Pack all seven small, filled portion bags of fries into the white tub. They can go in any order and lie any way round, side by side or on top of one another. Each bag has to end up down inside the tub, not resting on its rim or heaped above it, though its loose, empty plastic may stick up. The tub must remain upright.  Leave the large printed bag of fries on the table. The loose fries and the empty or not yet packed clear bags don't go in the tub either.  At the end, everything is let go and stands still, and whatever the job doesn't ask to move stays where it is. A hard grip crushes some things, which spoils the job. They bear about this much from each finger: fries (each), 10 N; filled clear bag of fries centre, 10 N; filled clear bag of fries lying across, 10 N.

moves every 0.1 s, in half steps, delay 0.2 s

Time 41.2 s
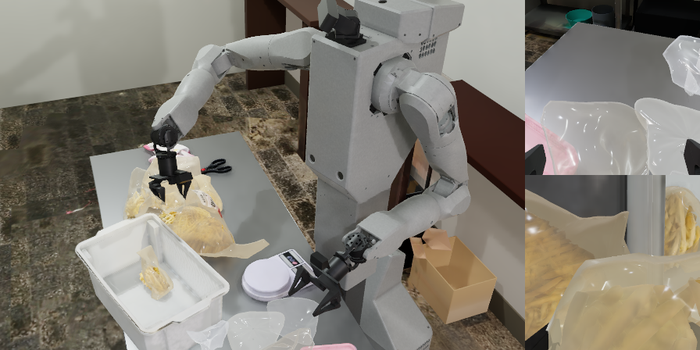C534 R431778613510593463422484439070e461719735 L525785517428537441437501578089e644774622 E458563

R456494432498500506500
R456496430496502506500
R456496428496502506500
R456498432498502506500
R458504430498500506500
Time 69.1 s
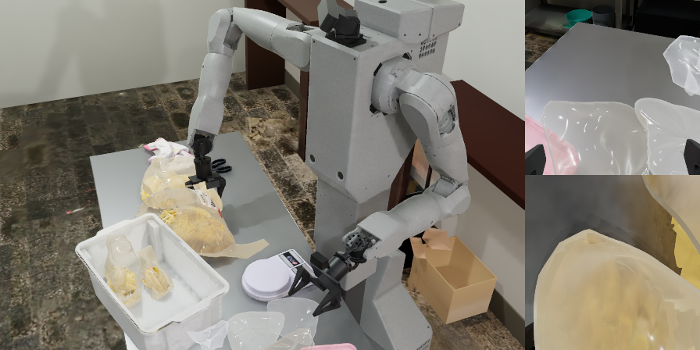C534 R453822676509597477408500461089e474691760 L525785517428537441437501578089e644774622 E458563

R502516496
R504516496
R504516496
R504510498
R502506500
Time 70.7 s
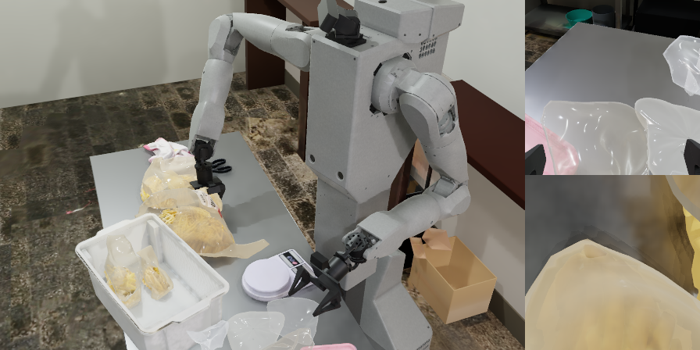C534 R454826675509597478408500461076e474696760 L525785517428537441437501578089e644774622 E458563

R500500498500500500495
R500500498500500500495
R500500498500500500495
R500500500500500500508
hold
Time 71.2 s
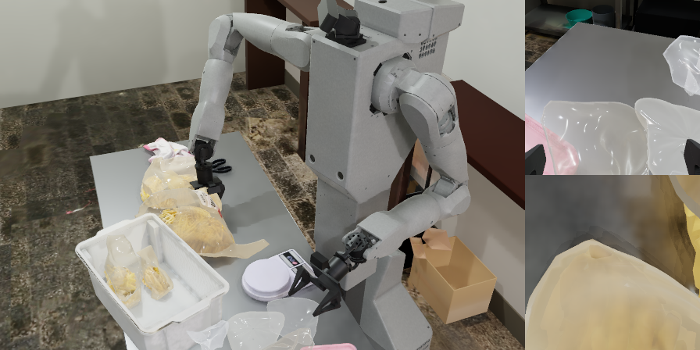C534 R454826675509597478408500461073e474696760 L525785517428537441437501578089e644774622 E458563

R500462500
R500426498
R497392488
R477376481500498506500
R469384454498496508500
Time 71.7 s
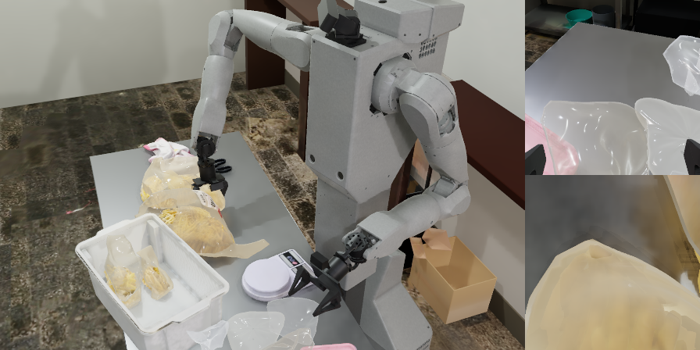C534 R457820674511597477408502461073e474692760 L525785517428537441437501578089e644774622 E458563

R478396431498494506500
R480418431496496506500
R488432433494494504500
R494462462
R499486486
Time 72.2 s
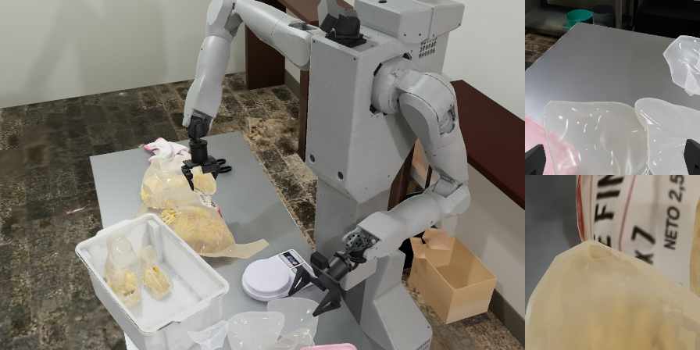C534 R450795662506597477409496458073e472680761 L525785517428537441437501578089e644774622 E458563

R500496498
hold
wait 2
R495480476
R489462455498498504500
R482456433496494506500
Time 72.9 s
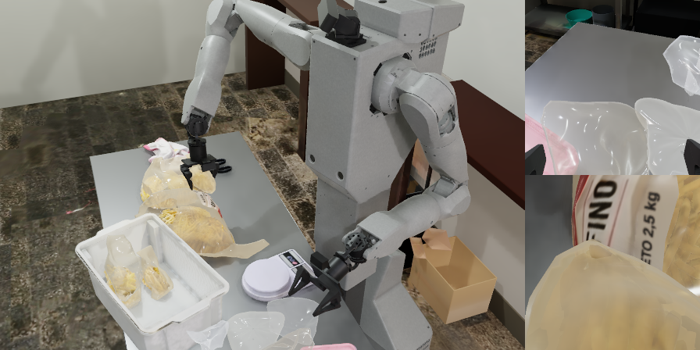C534 R450792659507597477410496457073e472682760 L525785517428537441437501578089e644774622 E458563

R484460427494494504500
R486470427496496504500
R486474427496494504500
R482478423494494504500
R480480423494496504500
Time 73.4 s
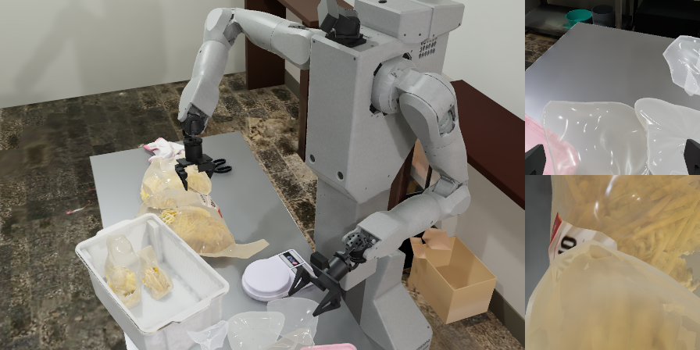C534 R447784645504597477412492453073e469692756 L525785517428537441437501578089e644774622 E458563

R480484423494496504500
R481484419494494504500
R481490419494494504500
R481492419494496504500
R481494421494496504500
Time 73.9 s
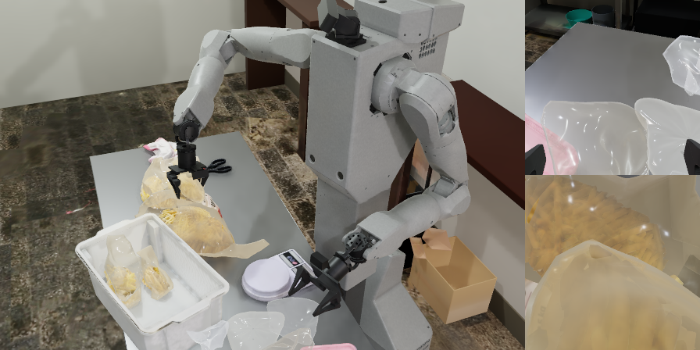C534 R442780628501597474415488449073e465709747 L525785517428537441437501578089e644774622 E458563

R481492421494494504500
R481492419494494504500
R479492419494496504500e486554431
R479492419494496504500e488552431
R483496421496496504500
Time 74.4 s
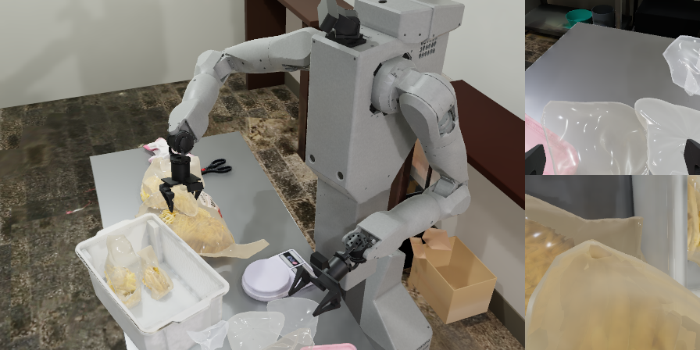C534 R438780611499596472417483446073e461723732 L525785517428537441437501578089e644774622 E458563

R483496421496494504500
R481494421494494504500
R479492421494496502500
R481492421496496502500
R481494421496496504500
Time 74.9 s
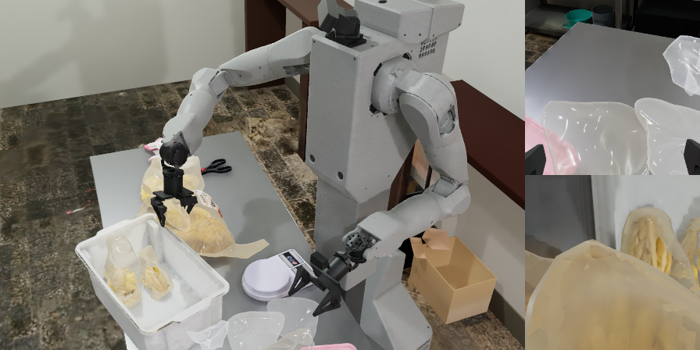C534 R434781594496595469420479444073e458732716 L525785517428537441437501578089e644774622 E458563

R483494421496494504500
R484496423496496502500
R482498423496496502500e500524422
R484504423e504526422
R488512423
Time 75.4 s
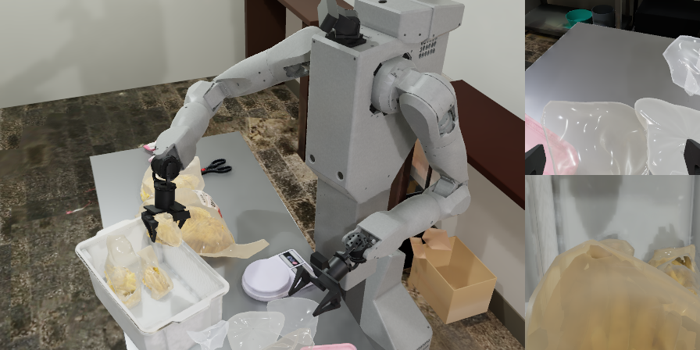C534 R429781576495594467422476442073e455736700 L525785517428537441437501578089e644774622 E458563

R490520424
R488524427
R486532433
R488538437
R491546444
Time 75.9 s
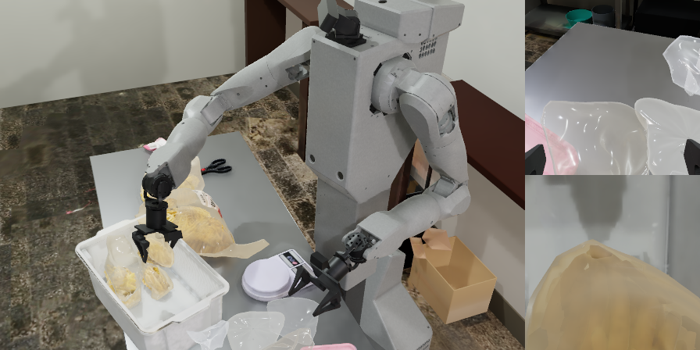C534 R425786560495594467423475442073e456741683 L525785517428537441437501578089e644774622 E458563

R493552448
R496558456
R496560460
R498564466
R500568472
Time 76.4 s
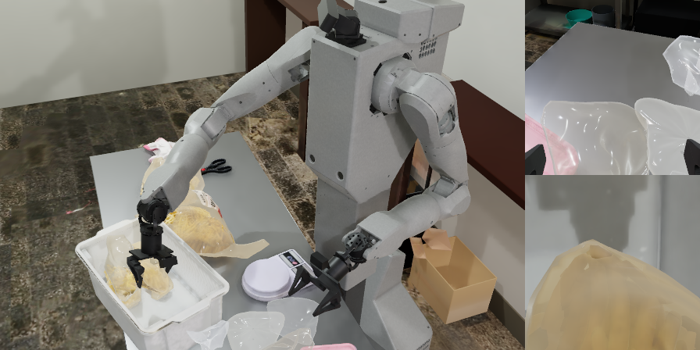C534 R422799548495594466423475442073e460745670 L525785517428537441437501578089e644774622 E458563

R503544484
R503540490
R501540488
R497542490
R506530492
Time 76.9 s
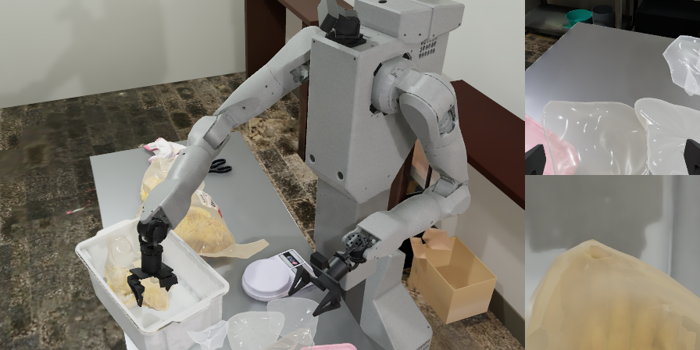C534 R421812543495594466423475442073e464748662 L525785517428537441437501578089e644774622 E458563

R506524492
R504524492
R502522494
R502520496
R502518496
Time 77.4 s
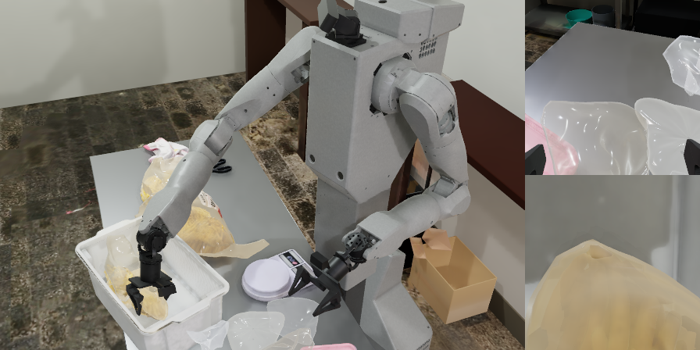C534 R421818541495594466423475442073e466749658 L525785517428537441437501578089e644774622 E458563

R502516494
R504518496
R504514496
R504508498
R502504498
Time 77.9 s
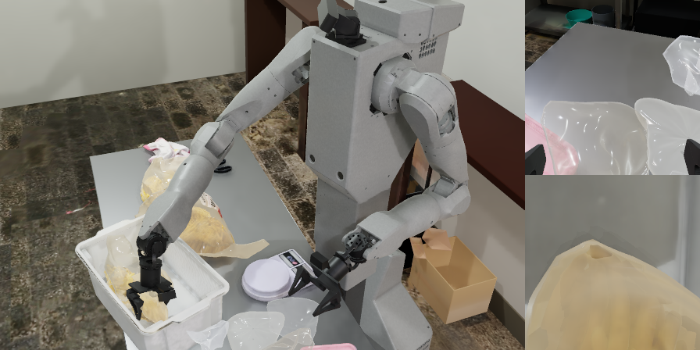C534 R421821541495594466423475442073e467750657 L525785517428537441437501578089e644774622 E458563

hold
hold
R502502500500498500514
R502502500500498500514
R500500500500500500509
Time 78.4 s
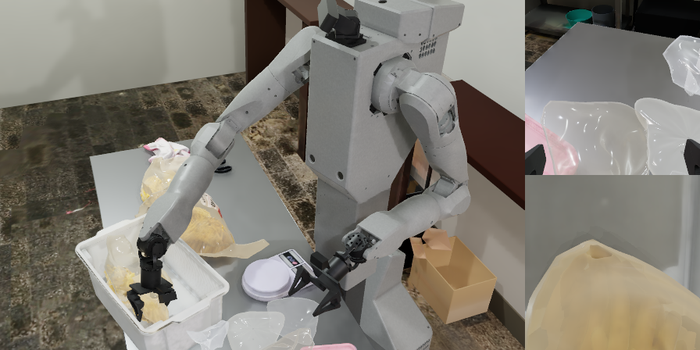C534 R421821540495594466423475442075e467750656 L525785517428537441437501578089e644774622 E458563

hold
hold
hold
R503464510
R503428520
R505396526
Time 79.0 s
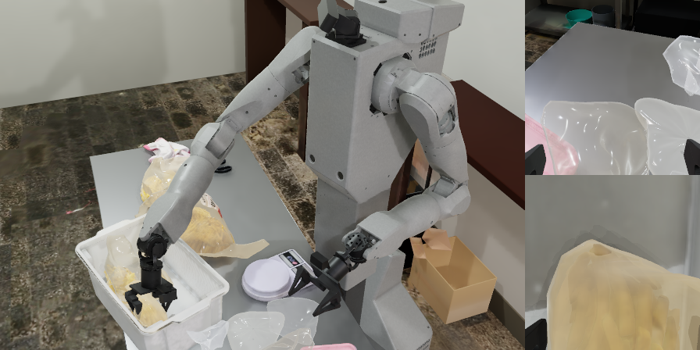C534 R422821540495594466423475441086e467750657 L525785517428537441437501578089e644774622 E458563

R486384541
R479384555
R483390561
R486416563
R486440563
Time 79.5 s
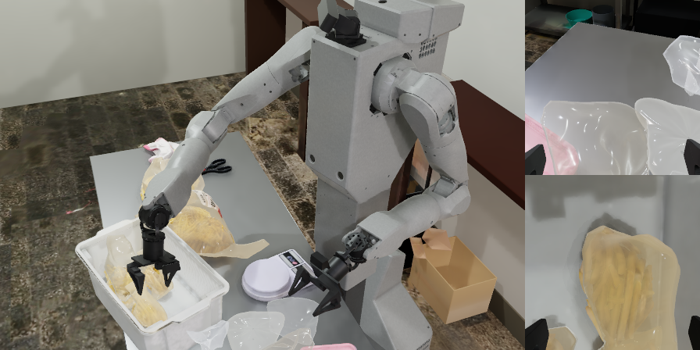C534 R424797547496594466424475440086e460745669 L525785517428537441437501578089e644774622 E458563

R486458567
R488462571
R486472575502504498500
R486482579504504498500
R485492581504504496500
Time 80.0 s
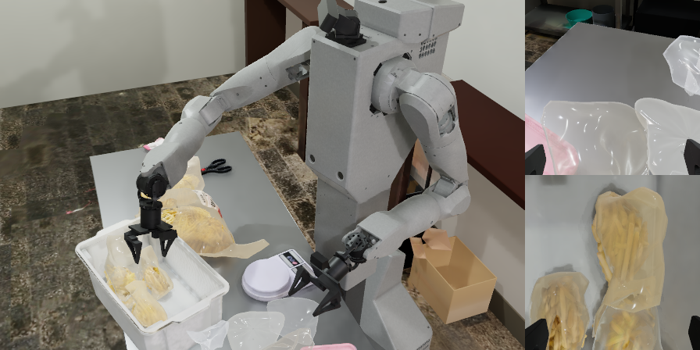C534 R422783561495594465424474441086e455740683 L525785517428537441437501578089e644774622 E458563

R487496583504502496500e506494566
R485500583504504496500e508494566
R489508583504504496500
R491510583506502496500
R487510583506502496500
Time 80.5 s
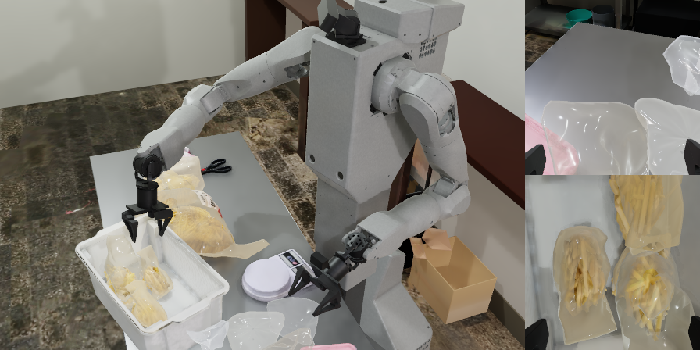C534 R418779578496594467421477443086e455737698 L525785517428537441437501578089e644774622 E458563

R485504581504504496500
R485502581504504496500
R487506583506504496500
R487508583506504496500
R487506581504504496500
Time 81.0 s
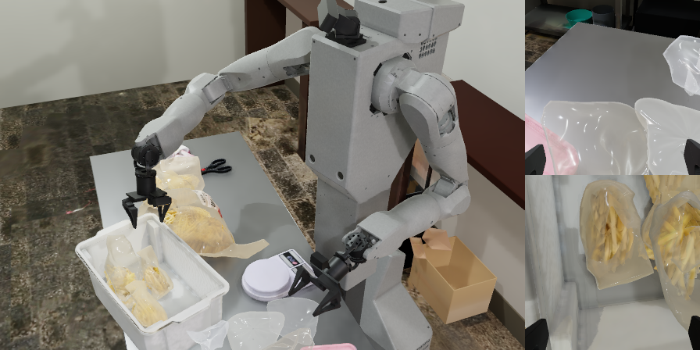C534 R415781596499595469419481444086e457733713 L525785517428537441437501578089e644774622 E458563

R487506581504504496500
R487506583504504496500
R487504583506504494500
R487504583506504494500
R485504581504504496500
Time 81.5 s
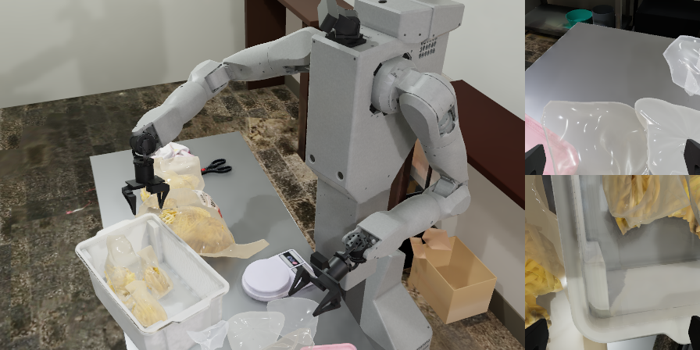C534 R412782614502596472417486446086e459727726 L525785517428537441437501578089e644774622 E458563

R487504581504504496500
R489506583506504496500
R487504581506504496500
R487502581504504496500e516466543
R485502581504504496500e516464543
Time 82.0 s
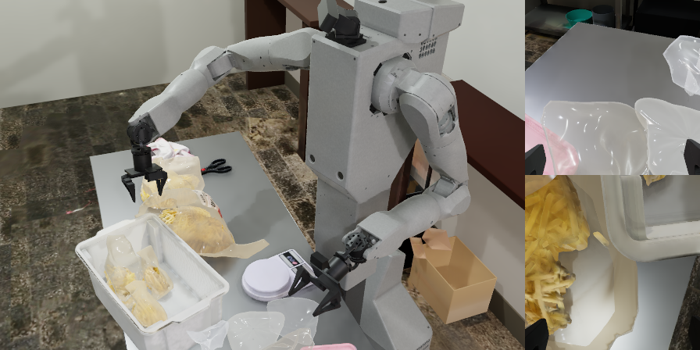C534 R409782631506596474415491448086e462719737 L525785517428537441437501578089e644774622 E458563

R489510585506504494500
R491512585506504494500
R487506583504504496500
R483500583504504498500
R483500583506504498500
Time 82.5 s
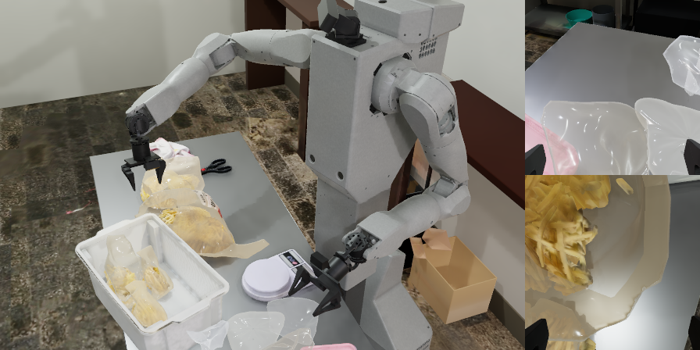C534 R406783649509597476413496450086e465710747 L525785517428537441437501578089e644774622 E458563

R485502583506504498500
R487502581504504496500
R485502583
R483502583
R487506583
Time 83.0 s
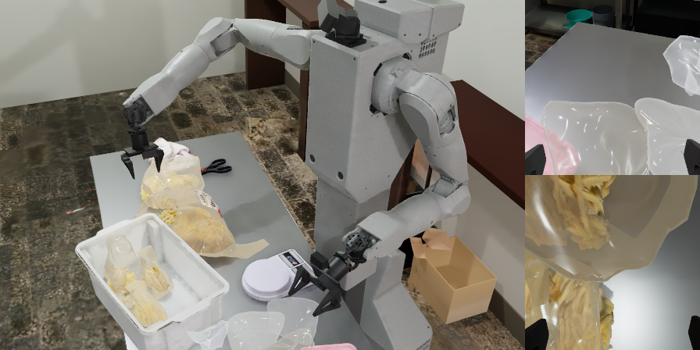C534 R403784666511597477412499453086e468698754 L525785517428537441437501578089e643774622 E458563

R489510583
R489514581
R488518577
R492530571
R492538567
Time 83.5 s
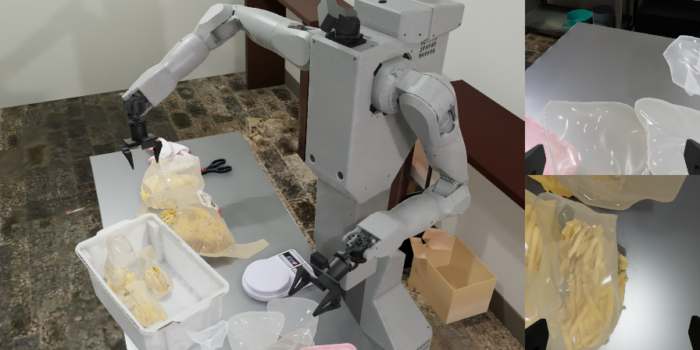C534 R399786684511597477412499453086e470687758 L525785517428537441437501578089e643774622 E458563

R498526540
R501532524
R503538512
R499540516
R507530510
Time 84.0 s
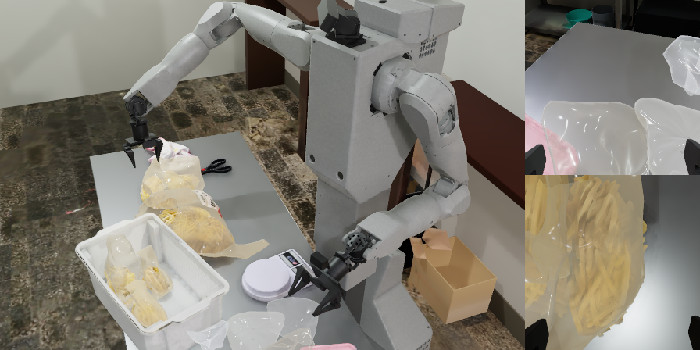C534 R397793696510597479412499453086e470686759 L525785517428537441437501578089e643774622 E458563

R508526502
R502522498
R502522498
R504520496
R502516498
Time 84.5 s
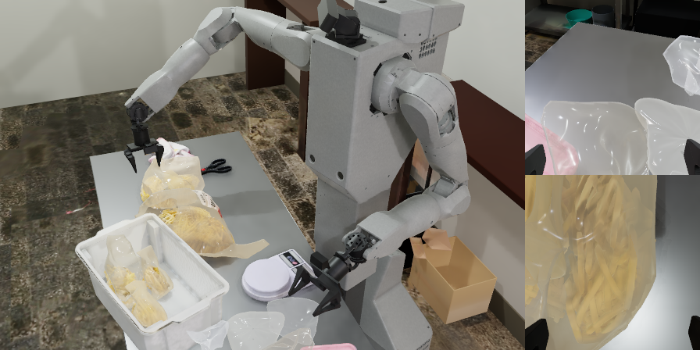C534 R398800697511597479412499453086e470690758 L525785517428537441437501578089e643774622 E458563

R502516500
R502516500
R502514500
R502508500
R502504500
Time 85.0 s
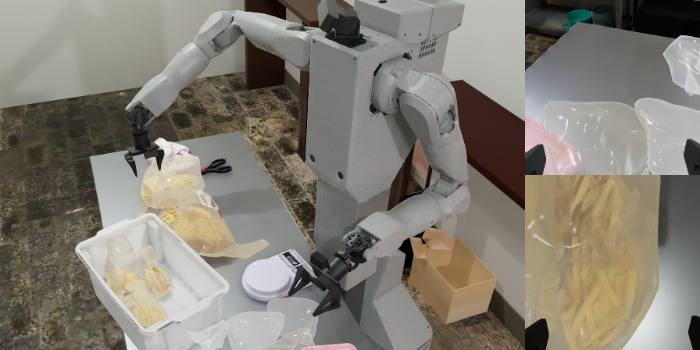C534 R398804696510597478411499453086e470693757 L525785517428537441437501578089e643774622 E458563

hold
hold
R508524498502500498500
R514544493
R519560487
R521562485
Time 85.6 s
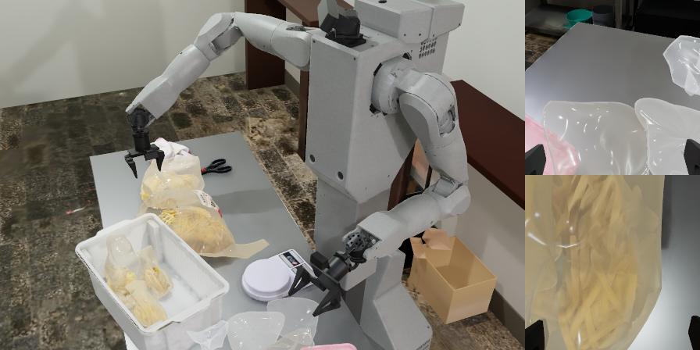C534 R398806697510597479412499453086e471696757 L525785517428537441437501578089e643774622 E458563

R512540491
R508534494
R506532494
R504532496
R506526494
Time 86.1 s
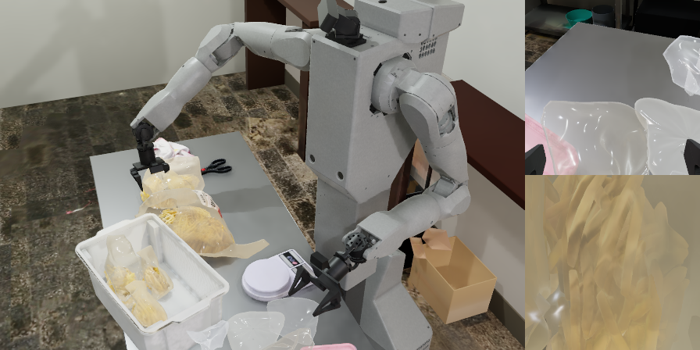C534 R401818694512597479412500453086e471705755 L525785517428537441437501578089e643774622 E458563

R506522494
R502516494
R500514496
R500514496
R500514496
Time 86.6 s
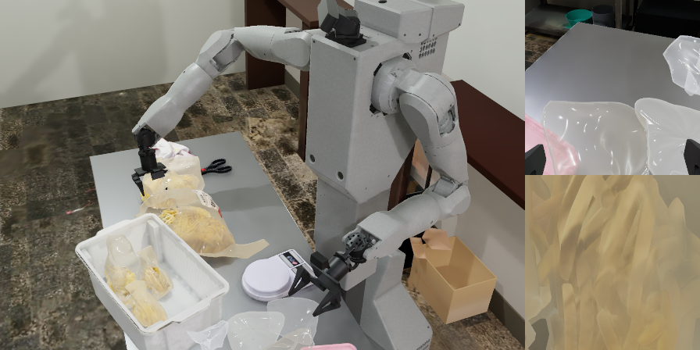C534 R402823693512597479412500453086e472710753 L525785517428537441437501578089e643774622 E458563

R500514496
R500506496
R498500496
R498498498
R498498498
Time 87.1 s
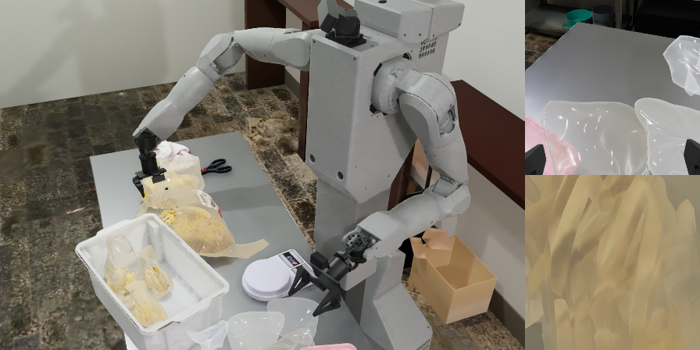C534 R403827693512597479412501453086e472712752 L525785517428537441437501578089e643774622 E458563

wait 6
R500498500500500498495
R500500500500500498495
R498500500500502500495
R500500500500502500495
R502500500500500500495
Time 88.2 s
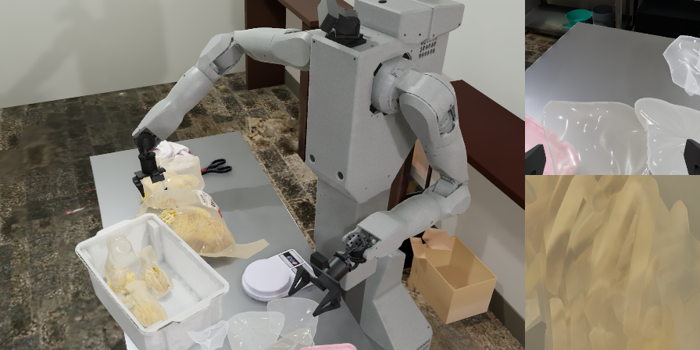C534 R402826692511597479411500453081e472712752 L525785517428537441437501578089e643774622 E458563

R500498502500500500495
R500498502500500500495
R500500500500500500495
R500500500500500500495
R500500500500500500495
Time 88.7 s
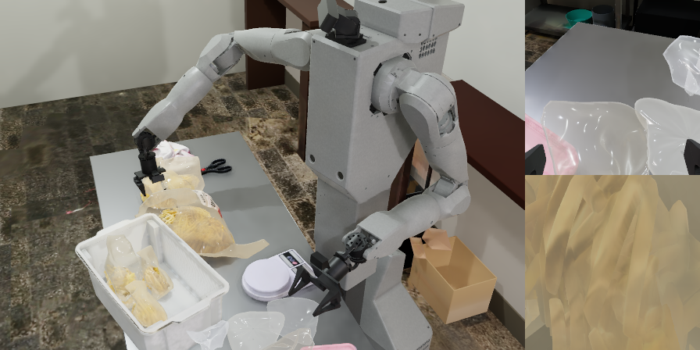C534 R402826692511597479411500453071e472712752 L525785517428537441437501578089e643774622 E458563

R500500500500500500495
R500500500500500500495
R500500500500500500508
hold
R500464500498498498500
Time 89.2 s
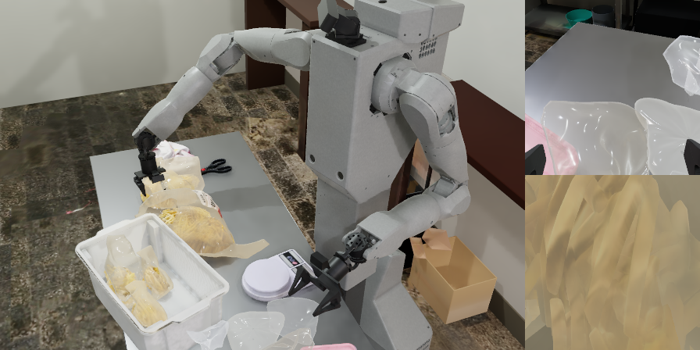C534 R402826692511597479411500453070e472712752 L525785517428537441437501578089e643774622 E458563

R500426500494498496500
R499392490490496495500
R487374489488496495500
R492380458486492493500
R504398434485490489500
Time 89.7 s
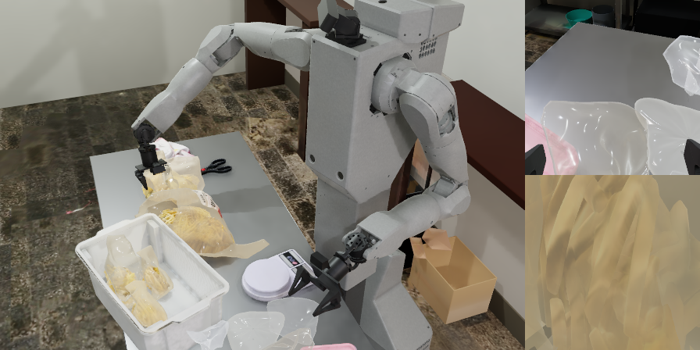C534 R405814690516595473412502452070e471704755 L525785517428537441437501578089e643774622 E458563

R505406416483490487500
R511412405483490487500
R503446440490494495500
R496478472494498498500
R498498498
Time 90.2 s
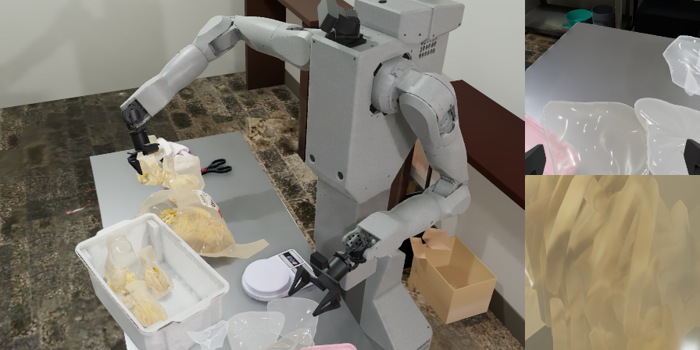C534 R406790675528589465416505445070e469697755 L525785517428537441437501578089e643774622 E458563

hold
hold
hold
hold
R503476476498498498500
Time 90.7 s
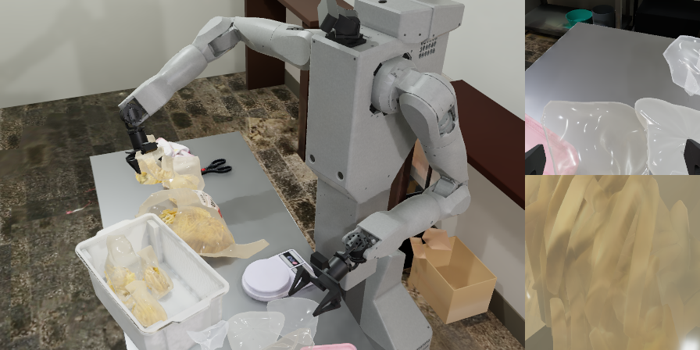C534 R405789673528589464416504445070e469698754 L525785517428537441437501578089e643774622 E458563

R507456452494496494500
R508446431492494494500
R506448428492494494500
R510458431494494494500
R514464431494496494500
R514468429496496496500
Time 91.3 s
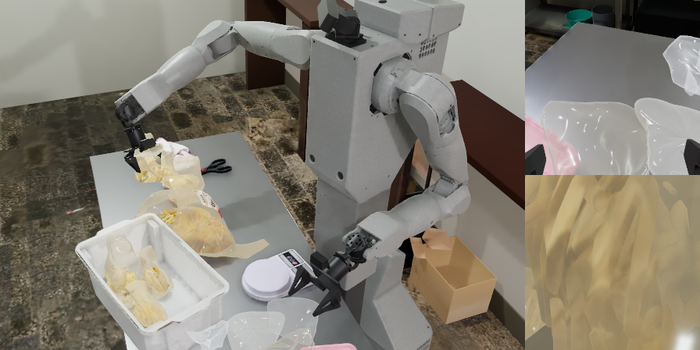C534 R408780662535586462419507442070e467702752 L525785517428537441437501578089e643774622 E458563

R514470427496496498500
R516474423
R520478423496498498500
R520486425
R520492423
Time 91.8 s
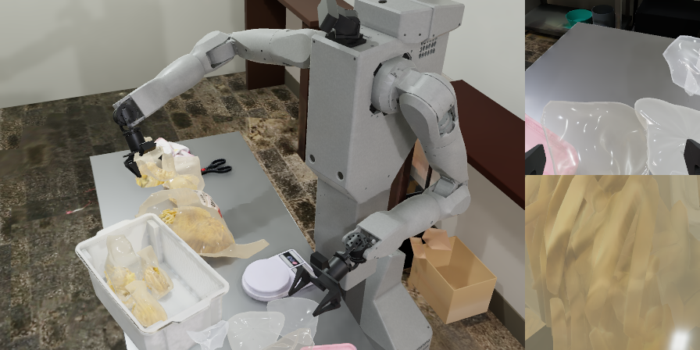C534 R412774646538583460420508440070e464710745 L525785517428537441437501578089e643774622 E458563

R522494423
R522496423
R518494421
R514494421500498502500
R511492419502498504500
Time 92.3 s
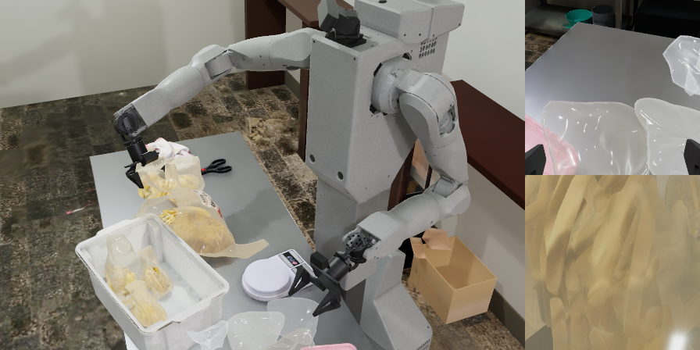C534 R417773629539583460420509440070e462719736 L525785517428537441437501578089e643774622 E458563

R507492419504498504500
R501490418504498504500
R497490418
R495490418504500504500
R495494420506500504500
